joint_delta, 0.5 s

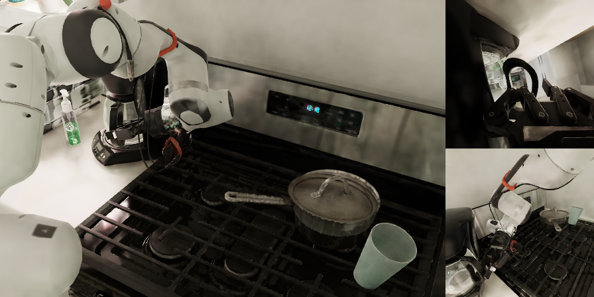R joints 26 44 -25 -96 80 85 -129, 560 295 131, -32 88 -34, -94 -25 22, 39. Camera -208 -478 778, 72 41 -55, 49 -87 0

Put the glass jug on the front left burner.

R500495501493497505499461
